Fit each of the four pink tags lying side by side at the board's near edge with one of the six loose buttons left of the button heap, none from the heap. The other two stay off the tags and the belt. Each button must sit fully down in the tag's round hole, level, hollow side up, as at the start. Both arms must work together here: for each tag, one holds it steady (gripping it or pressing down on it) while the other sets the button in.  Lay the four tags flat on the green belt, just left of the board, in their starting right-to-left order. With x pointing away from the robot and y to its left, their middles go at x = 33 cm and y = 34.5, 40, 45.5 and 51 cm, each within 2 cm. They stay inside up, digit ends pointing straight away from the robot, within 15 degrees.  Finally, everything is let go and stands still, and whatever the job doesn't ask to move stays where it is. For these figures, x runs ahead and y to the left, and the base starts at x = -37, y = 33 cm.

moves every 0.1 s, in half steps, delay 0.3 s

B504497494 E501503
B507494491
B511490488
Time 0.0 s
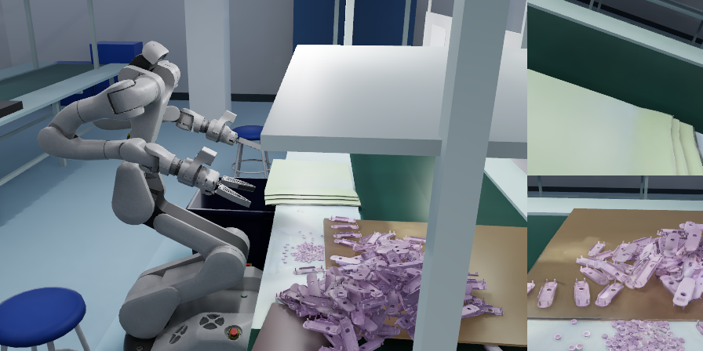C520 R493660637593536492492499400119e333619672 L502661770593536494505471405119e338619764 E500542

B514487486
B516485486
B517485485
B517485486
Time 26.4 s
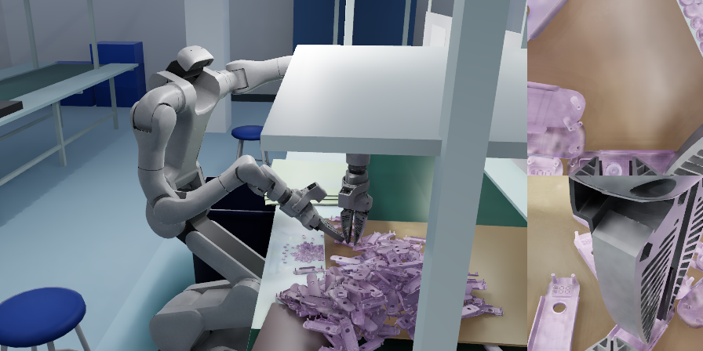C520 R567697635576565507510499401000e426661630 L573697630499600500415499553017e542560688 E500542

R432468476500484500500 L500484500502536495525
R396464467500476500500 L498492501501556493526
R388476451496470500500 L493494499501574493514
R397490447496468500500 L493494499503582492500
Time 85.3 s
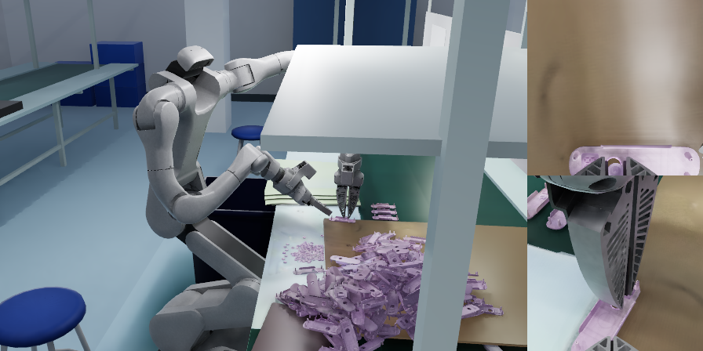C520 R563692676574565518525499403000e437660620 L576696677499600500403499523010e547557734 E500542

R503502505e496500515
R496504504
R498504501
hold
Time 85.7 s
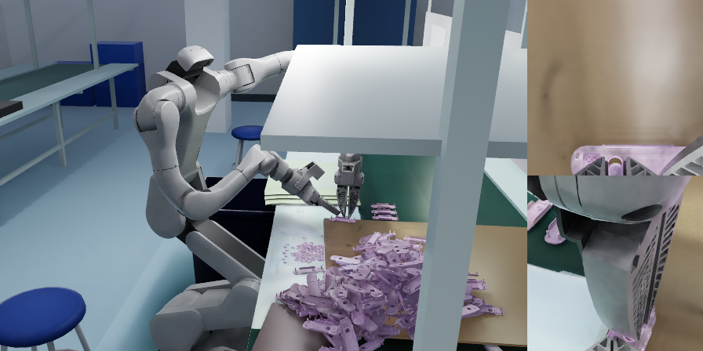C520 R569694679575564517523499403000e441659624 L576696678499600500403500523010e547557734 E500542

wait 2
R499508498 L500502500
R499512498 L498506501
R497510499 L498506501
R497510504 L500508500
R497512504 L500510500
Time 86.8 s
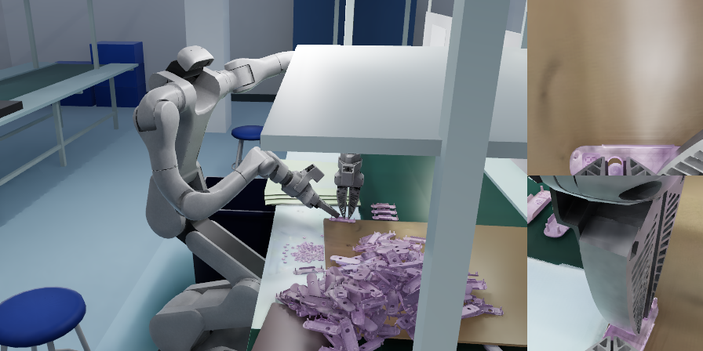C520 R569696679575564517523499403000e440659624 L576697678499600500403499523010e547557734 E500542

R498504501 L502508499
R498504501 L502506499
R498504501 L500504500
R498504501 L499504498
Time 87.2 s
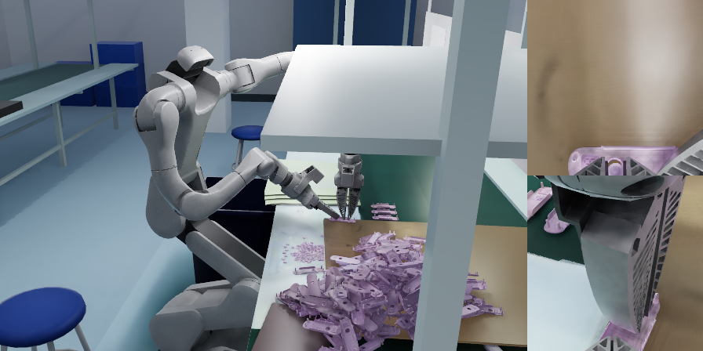C520 R569697680575564517523499403000e439659625 L576698678499600500403499523010e547558733 E500542

R496504502 L499502498
R496504502 L499502498
R496504502
R496504502
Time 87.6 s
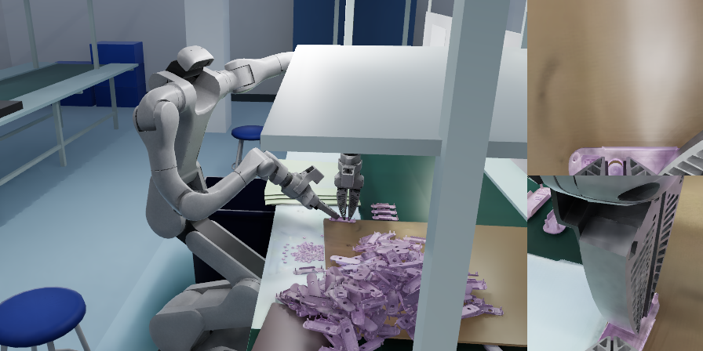C520 R569697679575564517523500403000e439660625 L576698678499600500403500523010e548558733 E500542

R496504502
R498502501
R498502501
R496504502
R496504502
R498502501
R498502501 L500502500
R498504501 L500504500
R498504501 L500504500
R496502502
R496502502
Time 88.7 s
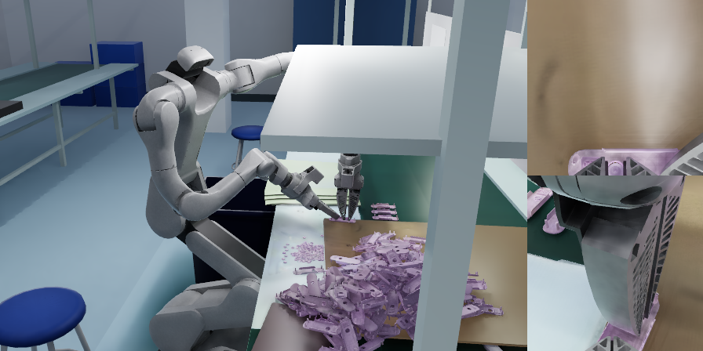C520 R569697679575564517523500403000e438660625 L576699678500600500403500524010e548559733 E500542

R498504501
R498504501
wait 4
L500502500500500500509
L500502500500500500509
L500502500500502500507
L502500499500502500505
L502500499500500500505
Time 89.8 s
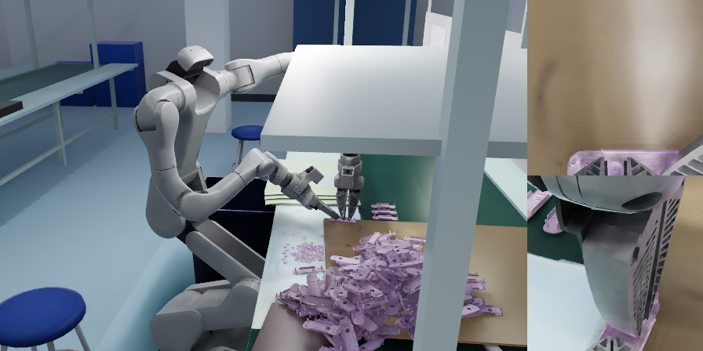C520 R569697679575564517523500403000e438660625 L576699678499600500403499523012e548559733 E500542

hold
hold
L504500500
L504498500
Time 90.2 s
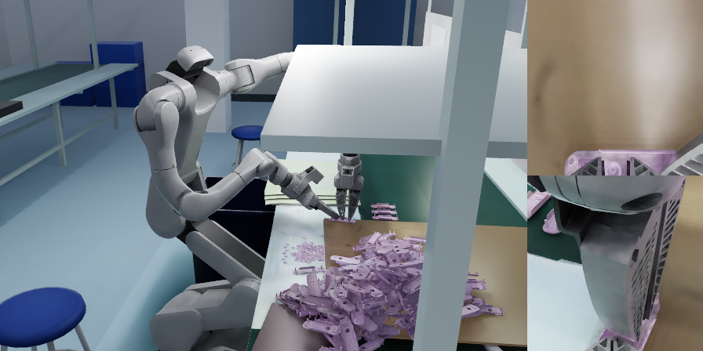C520 R569697679575564517523499403000e438660625 L575699678499600500403499523015e548559733 E500542

L504496500
R501500502 L504490500
R502496504 L504484500
R499484503 L505480502501508497500
R497472499 L500478504502514499500
R487466491500498500500 L498478501503536496500
R474468488502496499500 L500476500504558494500
R437466464502488499500 L497482495504576491525
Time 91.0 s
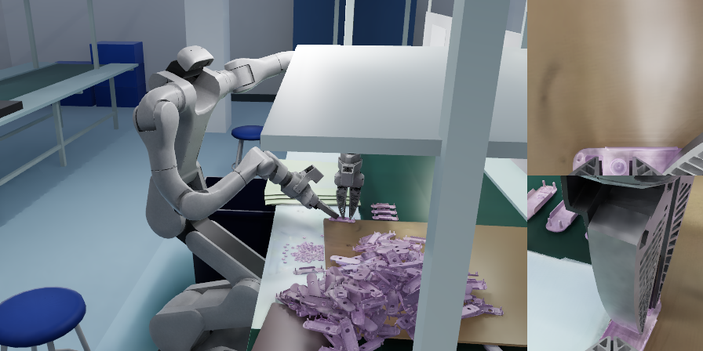C520 R568696680574565517523499403000e438660625 L576696678500600500404500527018e547557733 E500542

R404462443500482500500 L498488492504584491525
R399474428498478501500 L493492495506586490514e491484513
R406490424498476501500 L494492496506586490500e491488518
R426500414497478499500 L489498501505584493500
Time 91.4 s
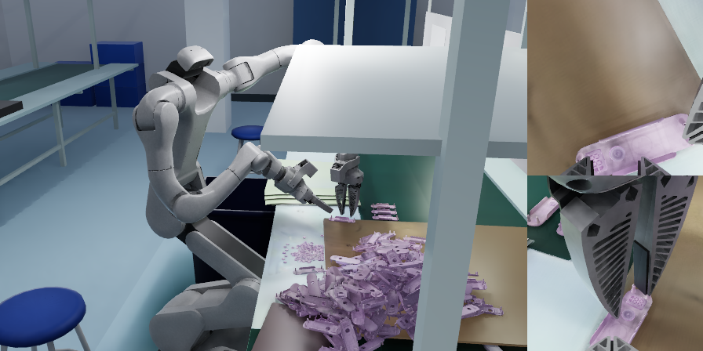C520 R560689675573564522529500404000e434660620 L576694678505600502423503564034e545552734 E500542

R440502412497478499500e442438321 L492496502505586493500
R463502427497484499500e459434352 L495496498505582493500
R486498433496490497500 L495498498505576493500
R496496466 L496500502505554493500
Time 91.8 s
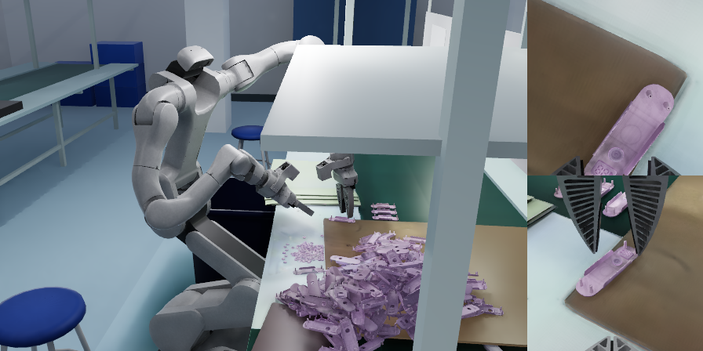C520 R542687662568564535545501411000e423658597 L576693678514599501474503597042e544549735 E500542

R504494482 L497502504504534496500e499504512
R507490496 L498502501501516497500e500508513
R508490498 L497504504
R506490499 L500502504
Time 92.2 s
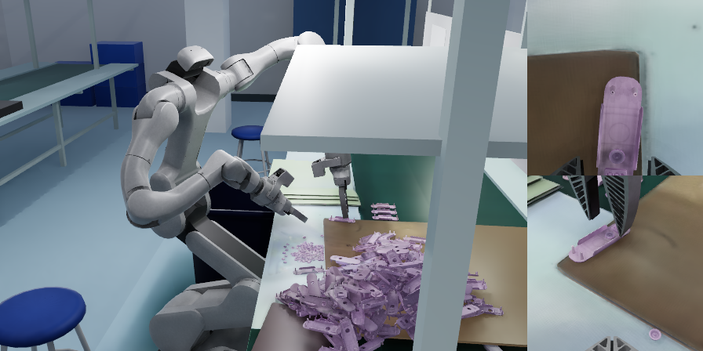C520 R537688653565565539551500414000e417649579 L576693677518598497519500598042e542546735 E500542

R506492499
R506494499
R504496498
hold
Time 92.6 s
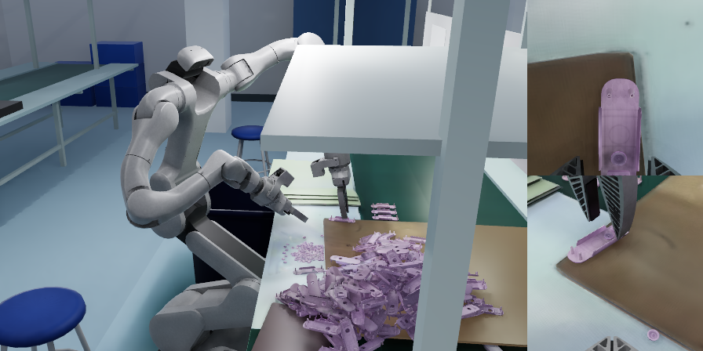C520 R538688653566565539551500414000e417648578 L575694677518598496524500597042e543547737 E500542

hold
hold
hold
L495504503
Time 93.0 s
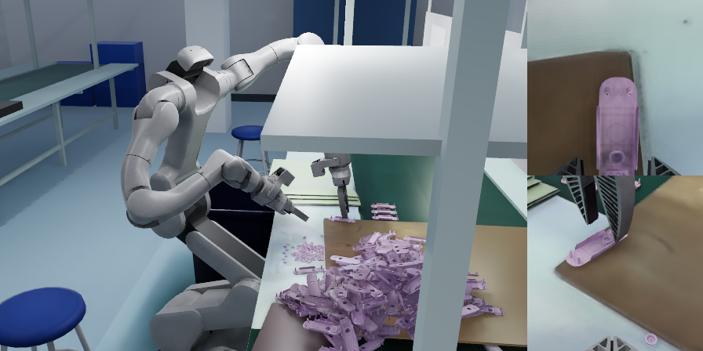C520 R538687653566564539551500414000e417648578 L575694677519598496524499597042e542547737 E500542

L489508505500504500500
L495514503
L499518498
L500520500
L502518499
L504514498e506518504
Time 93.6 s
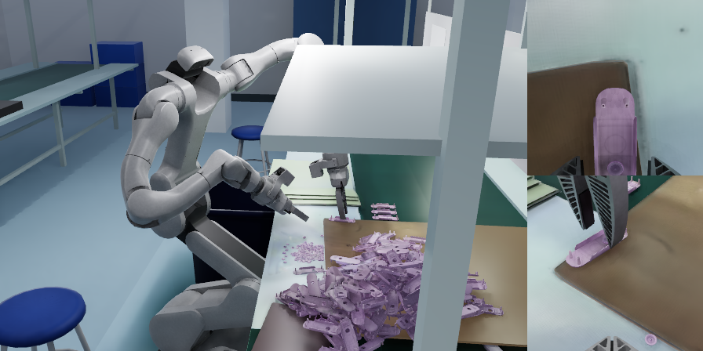C520 R538687653566564539551500414000e417648578 L574696678518598496526500597042e543548737 E500542

L504510498e505516506
L502506504501498502484
L503502501501498502484
L500500500500500500493
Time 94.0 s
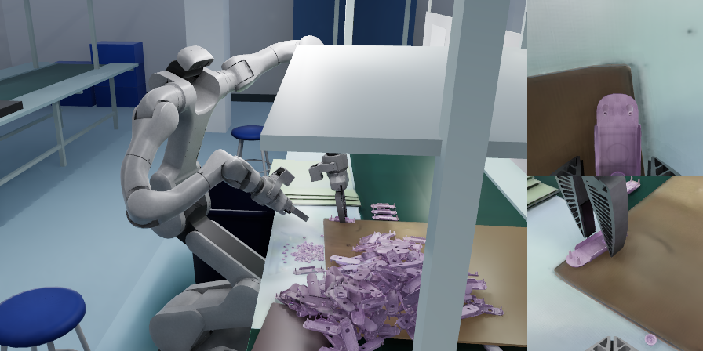C520 R538687653566564539551500414000e417648578 L574698678519598495526500597042e544550737 E500542

hold
hold
hold
hold
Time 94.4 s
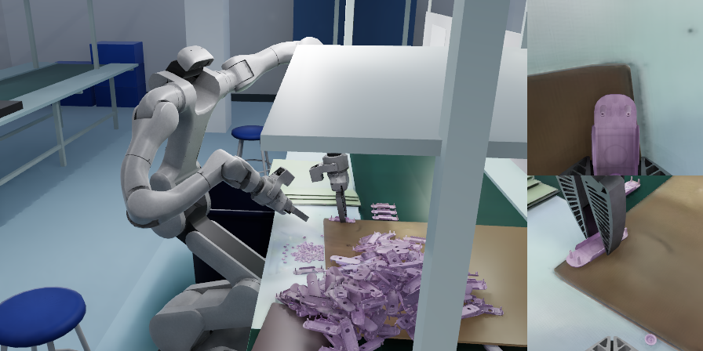C520 R538687653566564539551500414000e417648578 L574699678518598495526500597029e544551737 E500542

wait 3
L503494501
L503488501
L504478504
L504474512
L522476531501498502500
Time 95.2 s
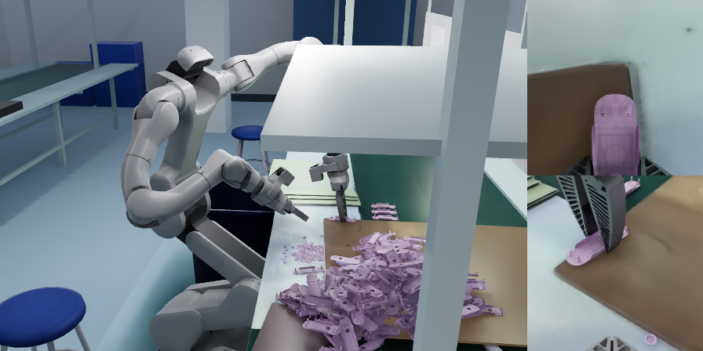C520 R538687653566564539551500414000e417648578 L575698678519598495525500597029e544550738 E500542

L540480549501496502500
L562488570500494500500e484516557
L572494580497494499500e483528564
L574500590498492501500
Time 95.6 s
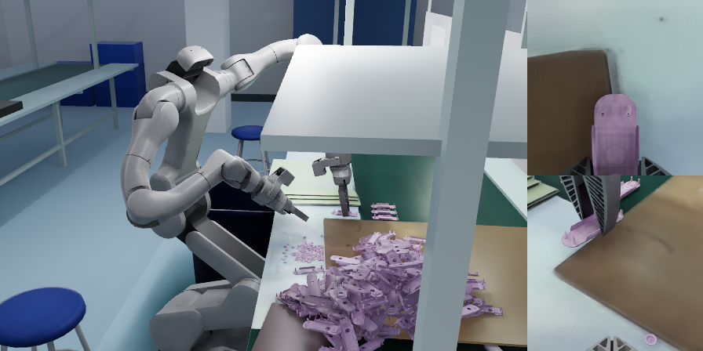C520 R538687653566564539551500414000e417648578 L578694683518598496524499597029e542549742 E500542

L574500590499494503500
L577498591501494502500
L575500592500494500500e497526521
L574502593500494500500e501528515
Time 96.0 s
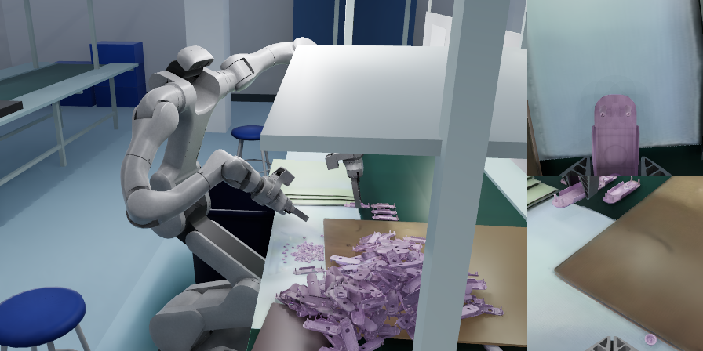C520 R538687653566564539551500414000e417648578 L592693699519598497520499598029e539552751 E500542

L566510596500492504500
L565518590500494504500
L565526584501494502500
L544544565e527538469
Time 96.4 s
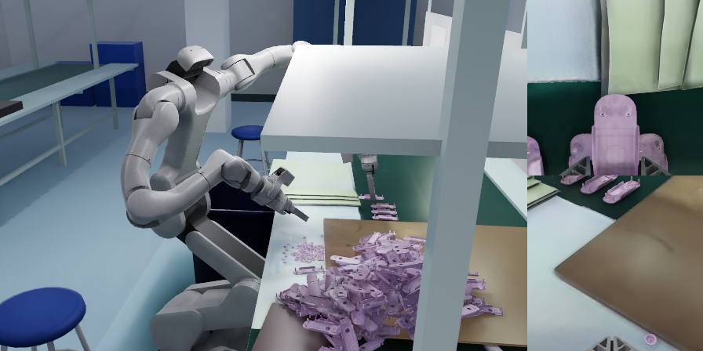C520 R538687653566564539551500414000e417648578 L609692717520598497515499599029e539556753 E500542

L530554546
L506550526
L496534511
L496516497
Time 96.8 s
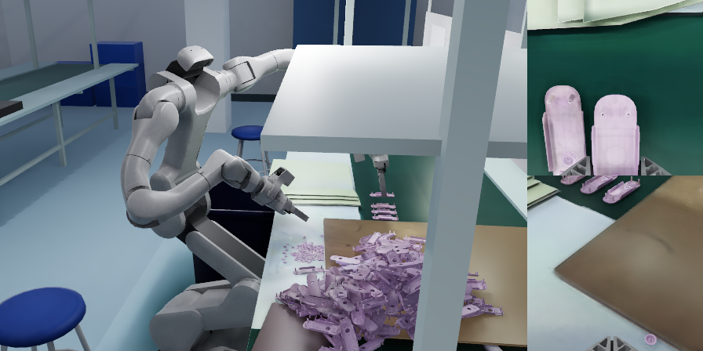C520 R538687653566564539551500414000e417648578 L622697732520598498512500599029e543560748 E500542

L500508496
L502502495500500500510
L502500495500500500510
L502500495500500500507
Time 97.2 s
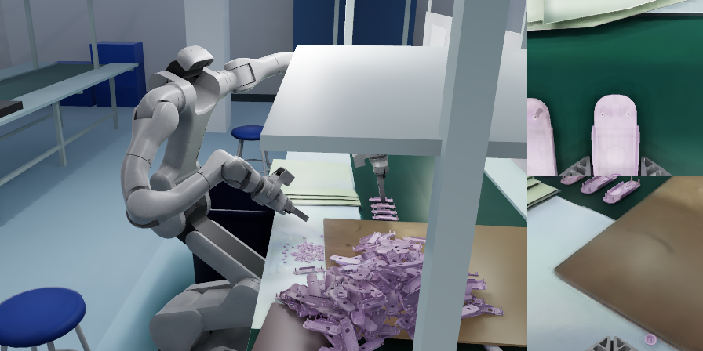C520 R538687653566564539551500414000e417648578 L622703735518598499512499599029e546564745 E500542

L501500493
L500500496
hold
hold
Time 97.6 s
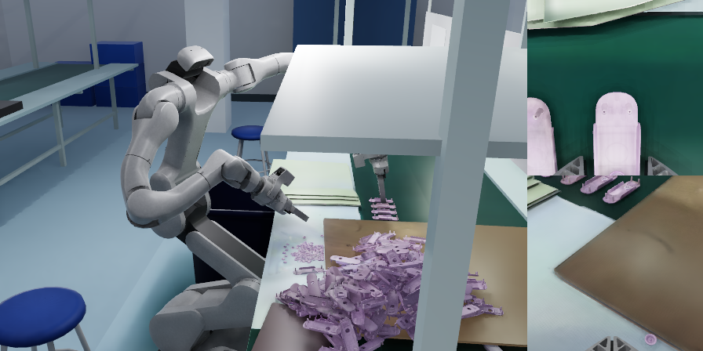C520 R538687653566564539551500414000e417648578 L622703734519598499512499599038e546565744 E500542

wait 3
L500490500
L500480500
L496454488
L491436478
L488426454
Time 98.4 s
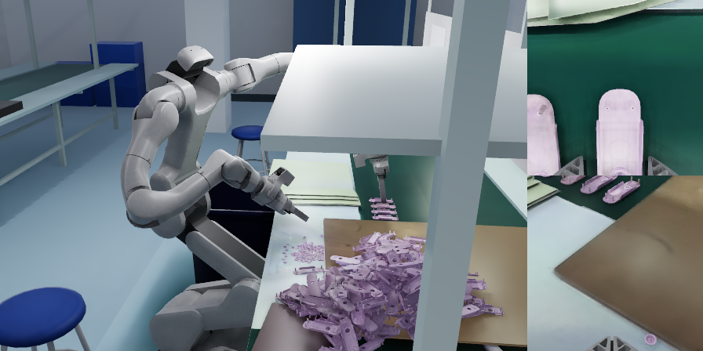C520 R538687653566564539551500414000e417648578 L622702734519598499512499599038e545564745 E500542

L486424440
L486442442
L490458449e492484506
L495480473e495496507
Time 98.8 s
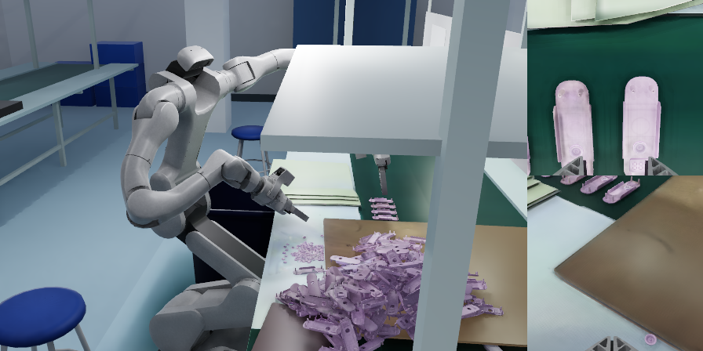C520 R538687653566564539551500414000e417648578 L621691728519598499511498599038e543558747 E500542

L493498495
L492506506
L496502504
L496502504
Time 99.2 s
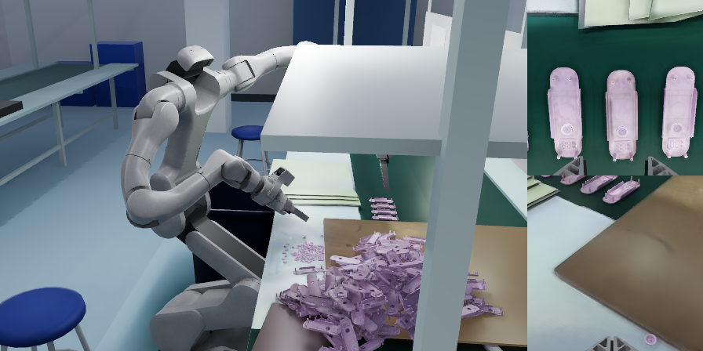C520 R538687653566564539551500414000e417648578 L620683719519598499511499599038e542554747 E500542

L495502503
hold
hold
hold
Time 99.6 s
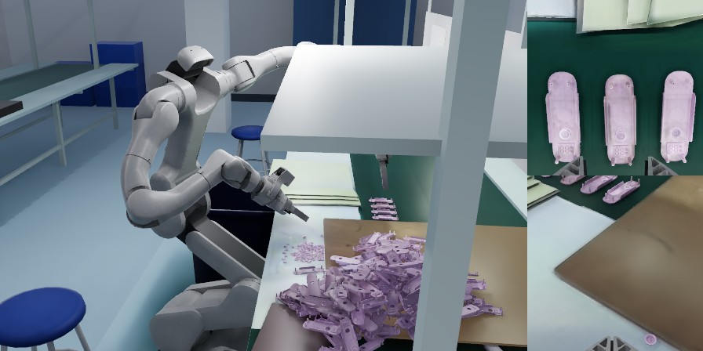C520 R538687653566564539551500414000e417648578 L619684720519598499511499599038e542555747 E500542

hold
hold
hold
hold
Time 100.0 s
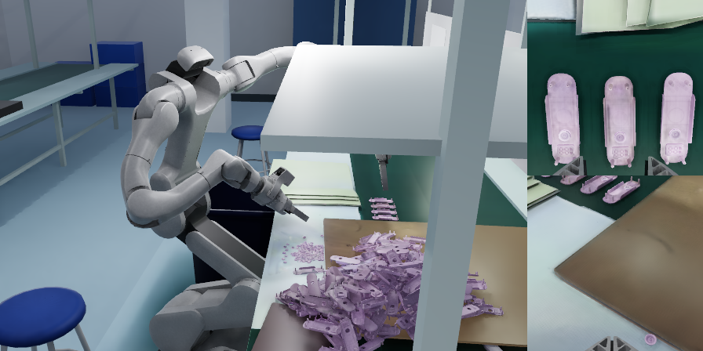C520 R538687653566564539551500414000e417648578 L619684720519598499511499599038e542555748 E500542

hold
hold
hold
hold
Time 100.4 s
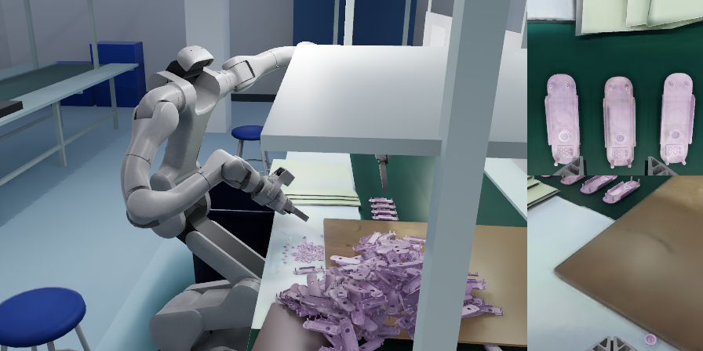C520 R538687653566564539551500414000e417648578 L619684720519598499512499599038e542555748 E500542

hold
hold
hold
hold
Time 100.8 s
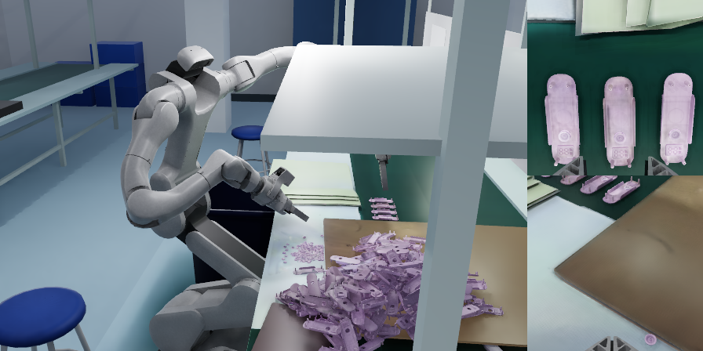C520 R538687653566564539551500414000e417648578 L619684720519598499512499599038e542555748 E500542

done
